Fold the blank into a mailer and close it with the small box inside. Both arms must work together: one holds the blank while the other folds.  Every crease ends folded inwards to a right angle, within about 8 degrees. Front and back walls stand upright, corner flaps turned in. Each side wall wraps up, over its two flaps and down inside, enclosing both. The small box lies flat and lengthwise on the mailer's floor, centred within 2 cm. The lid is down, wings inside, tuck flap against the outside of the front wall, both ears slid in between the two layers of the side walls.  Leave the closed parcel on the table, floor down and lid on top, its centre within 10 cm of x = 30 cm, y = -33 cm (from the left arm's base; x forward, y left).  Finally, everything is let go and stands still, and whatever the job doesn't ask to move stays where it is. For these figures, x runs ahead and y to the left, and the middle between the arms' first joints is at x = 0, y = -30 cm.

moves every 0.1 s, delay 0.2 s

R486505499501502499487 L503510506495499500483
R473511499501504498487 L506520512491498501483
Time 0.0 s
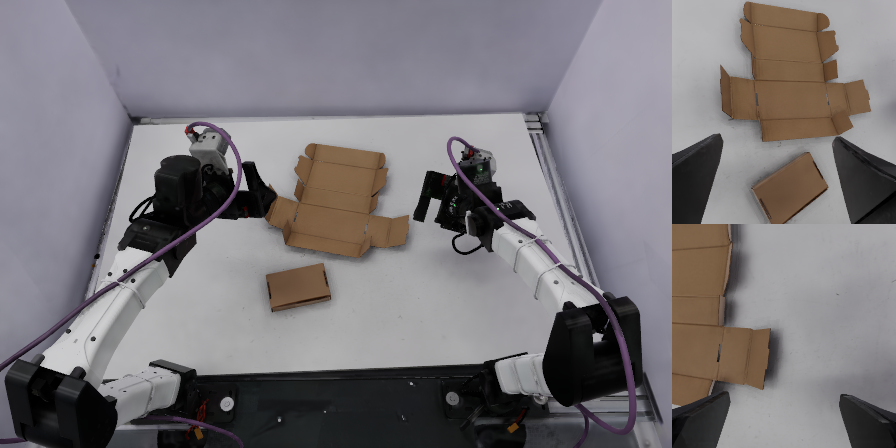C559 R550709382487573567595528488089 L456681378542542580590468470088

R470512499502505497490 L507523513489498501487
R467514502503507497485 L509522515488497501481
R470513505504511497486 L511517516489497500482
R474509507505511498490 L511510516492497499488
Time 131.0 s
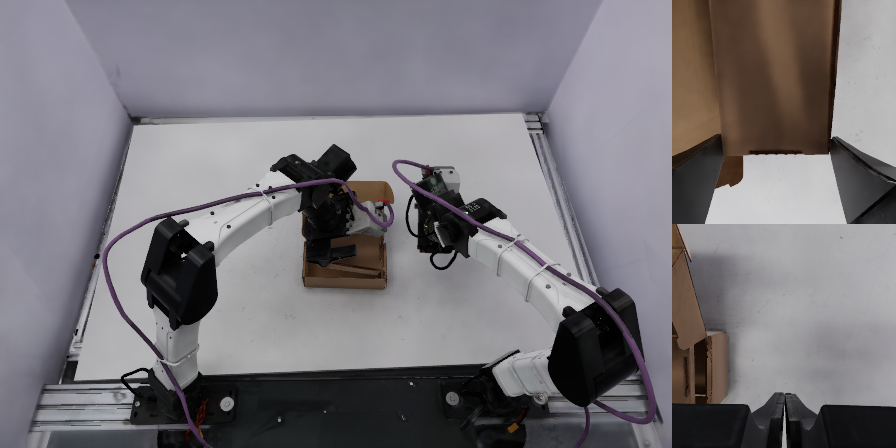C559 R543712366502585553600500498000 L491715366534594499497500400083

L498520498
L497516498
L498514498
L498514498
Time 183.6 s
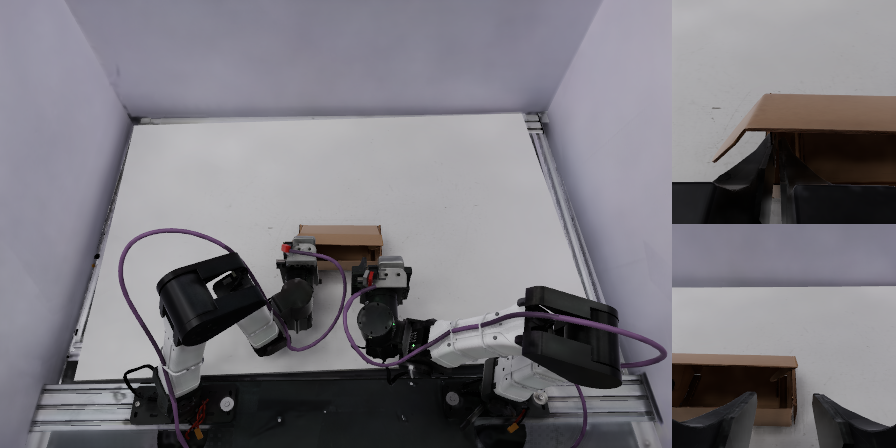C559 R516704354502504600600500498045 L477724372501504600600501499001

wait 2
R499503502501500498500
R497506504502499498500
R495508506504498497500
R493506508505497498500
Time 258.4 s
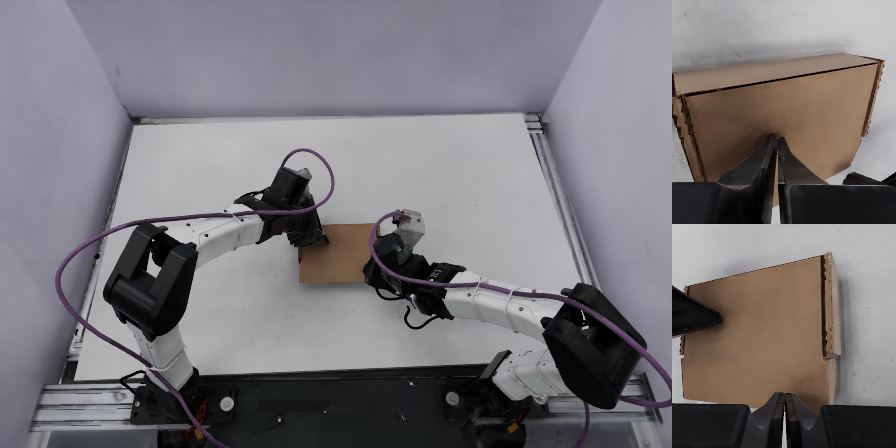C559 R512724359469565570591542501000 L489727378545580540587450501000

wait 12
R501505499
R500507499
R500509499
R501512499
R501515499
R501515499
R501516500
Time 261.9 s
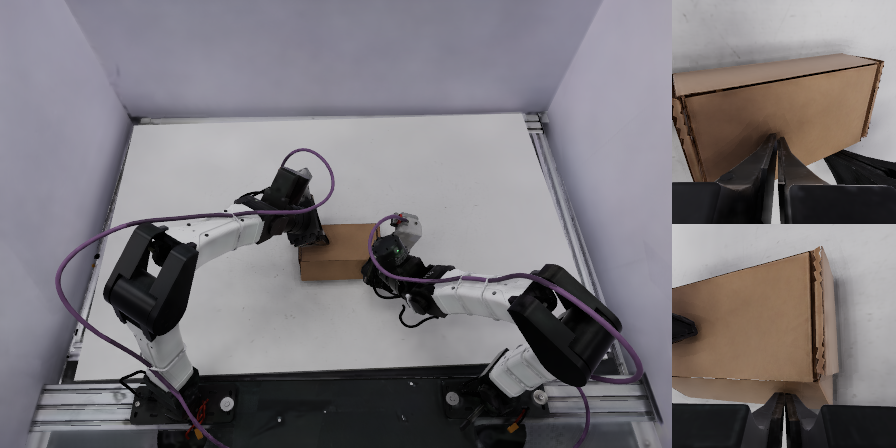C559 R511733364469565570590543500000 L489727378546579540587450501000

R500504510
R498501509
R497498507
R496497507
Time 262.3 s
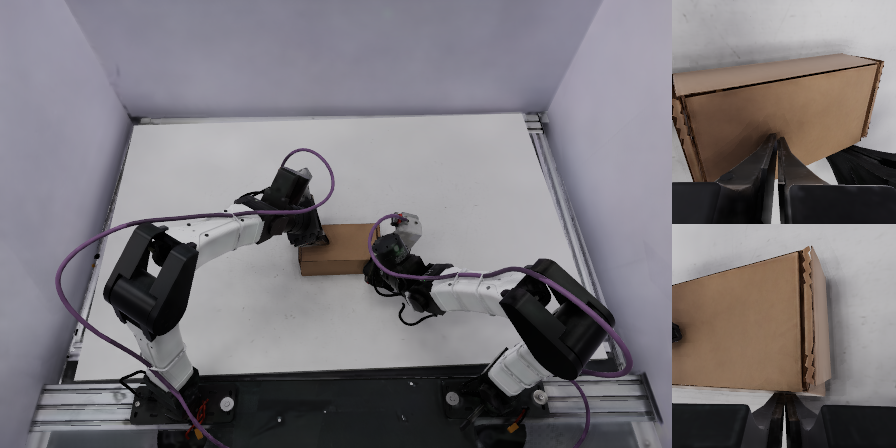C559 R512736365470566569591542499000 L489727378546579540587450501000

R496497507
R496497507
R496497507
R497497505
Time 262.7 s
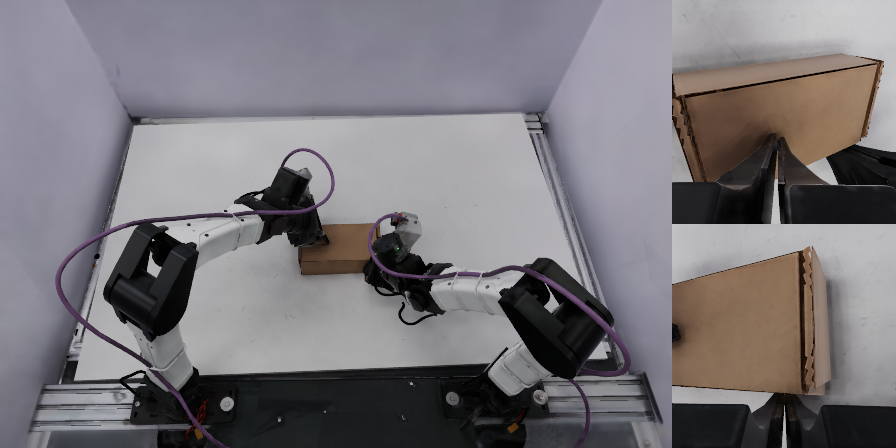C559 R512736365470566569591542500000 L489727378546579540587450501000

R498498503
hold
hold
hold
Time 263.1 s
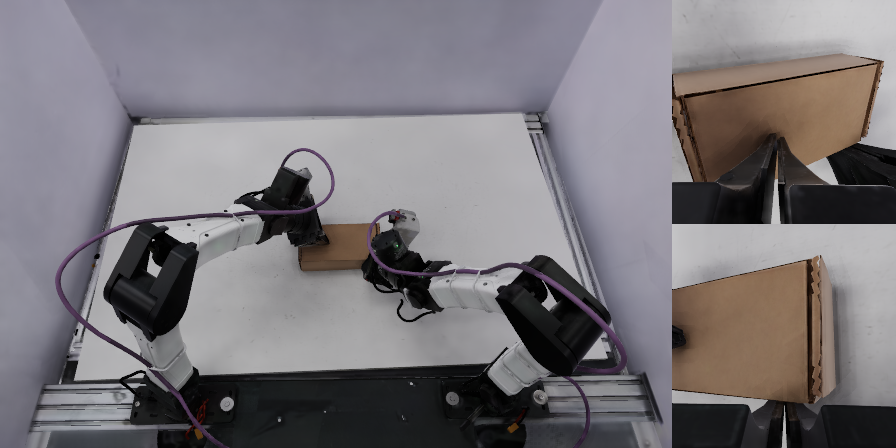C559 R512735366469565569591542501000 L489727378546579540587450501000

R506493490500500500514
R512487479500500500506
R522477475500500498517 L498491499500499501514
R533475472499501495510 L496481498500499501506
R541482471496501492528 L483476493503497502515
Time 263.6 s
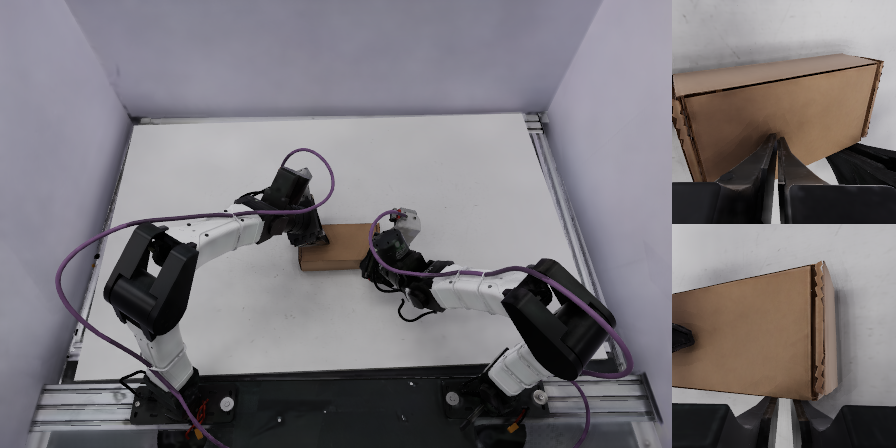C559 R512731366468563570590543503008 L489727378546579540586450501000

R546493471494501488519 L468474488507495504507
R541504475492501487513 L468473488508495503509
R537506476492500488519 L463470488511494503520
R533504478492499489518 L463468492514494502519
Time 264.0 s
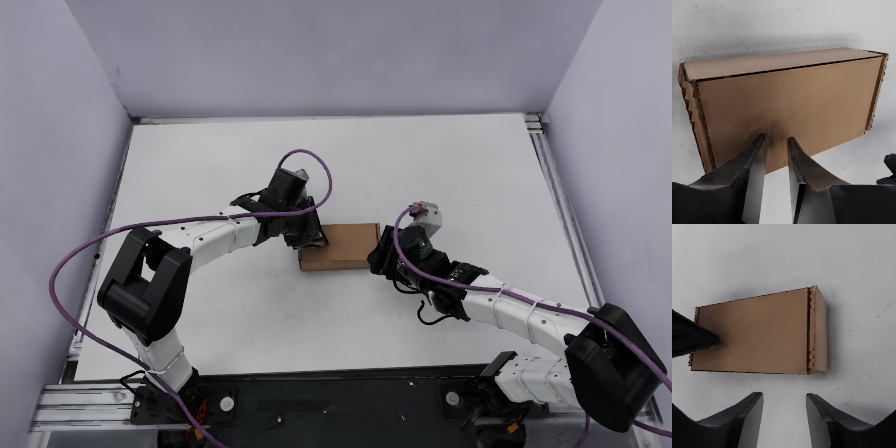C559 R519718362467559574590544504035 L486726375543580541588452502015

R531497480494499490513 L461470490515494502513
R524495483495499493500 L470470495514495501500
R514498486496499495500 L476470500514496500519
R509506489495499496500 L480474501512497500519
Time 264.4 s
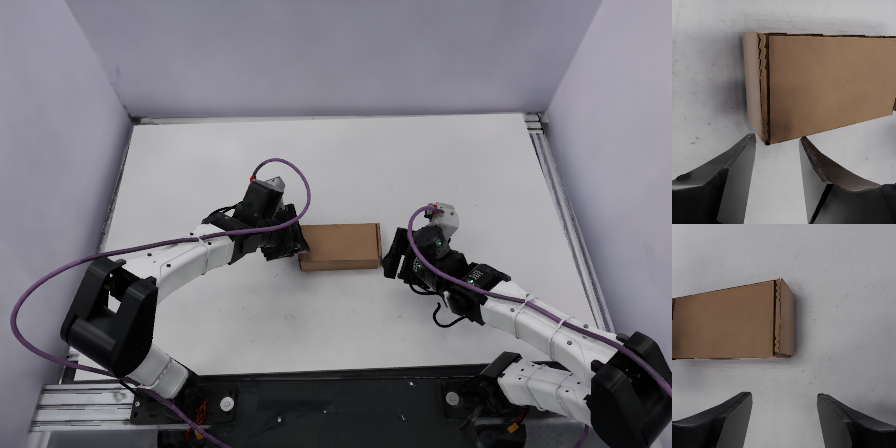C559 R528716359473564572593538502053 L474722369536579549590457503034

R507509490495499496500 L480478499511497500513
R505507492496499497500 L482477500511497499500
R504506493497499497500 L486477500510497499500
R504506493497500498500 L489479501509498499500
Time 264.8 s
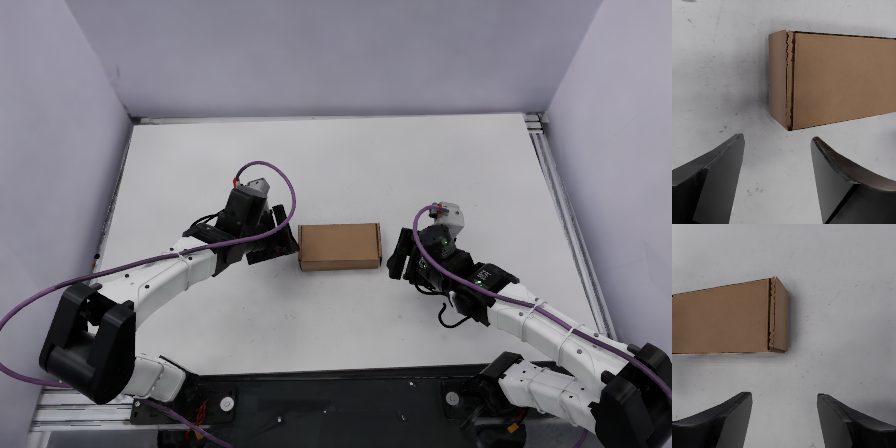C559 R530715357474565571593536502053 L467719368533577555591459503053

R503504494 L491480502509498499500
R502503496 L490482501508498499500
R501501497 L490482500508498499500
L490481501508498498500
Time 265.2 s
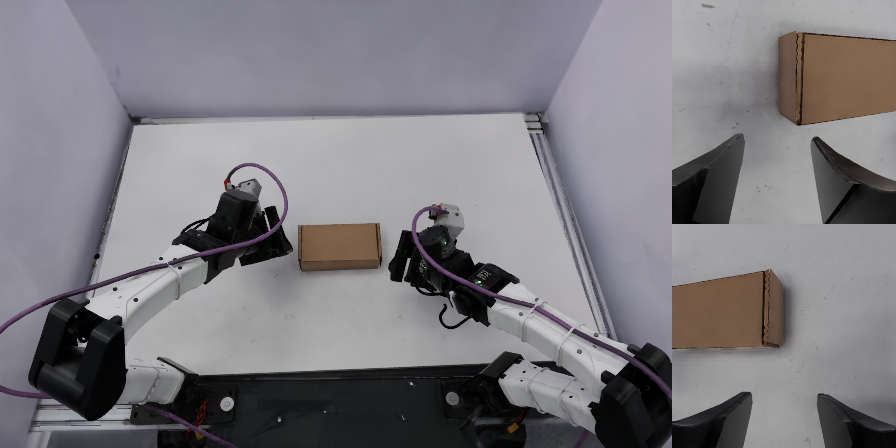C559 R531716356475567569594534501053 L464717367532575559591460502053

L493482502507498498500
L496483502506498498500
L498485503506499498500
L499485502506499498500
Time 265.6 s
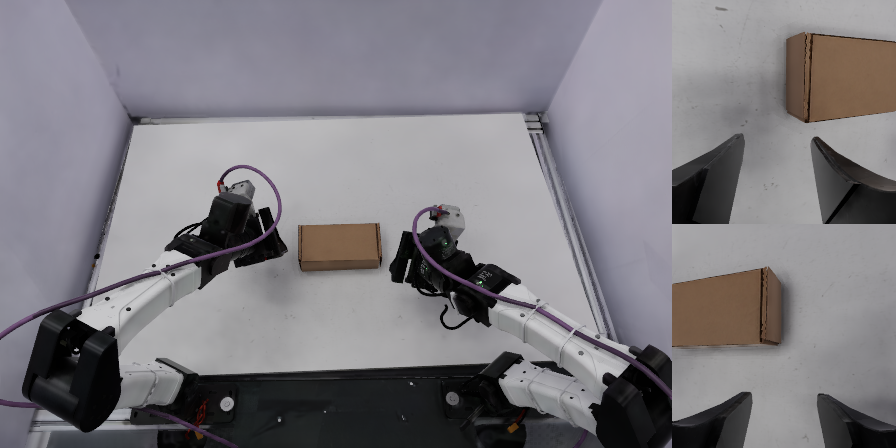C559 R531716355475568569594534501053 L461716366530573561592460502053

L499485502505499498500
L500484503506499498500
L500485503505499498500
L501490502503499498500
